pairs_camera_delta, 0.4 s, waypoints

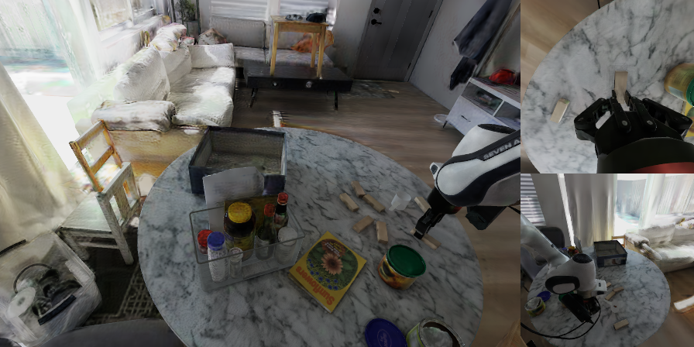R 472 173 739, -7 79 61, -82 31 -48, 25. Camera 600, 7 -78 -63

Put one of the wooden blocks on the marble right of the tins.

position x=+4 y=+7 z=+15 rotation rx=+1.1 ry=-1.5 rz=-1.6 grip=-24
